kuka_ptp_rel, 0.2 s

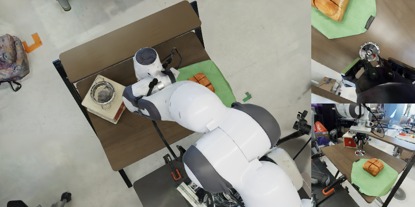R joints 14 45 -7 -102 8 146 -34, 642 89 61, 0 0 -100, -61 79 0, 37. Camera 279 238 1197, 25 -13 -96, -45 -89 0

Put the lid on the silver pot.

PTP_REL {A1 -0.12, A2 1.34, A3 0.14, A4 0.53, A5 0.16, A6 0.74, A7 -0.11}
GRIP(37.1)
